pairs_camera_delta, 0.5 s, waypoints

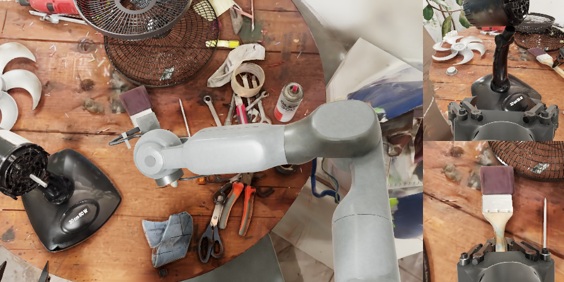R -147 2 1202, -17 -7 98, 90 -42 12, 18. L -384 254 968, 2 -62 78, 100 -1 -3, 89. Camera 1202, 0 -28 -96

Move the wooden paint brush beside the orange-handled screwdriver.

R: position x=+36 y=+3 z=+10 rotation rx=-0.2 ry=+1.6 rz=+5.5 grip=-18
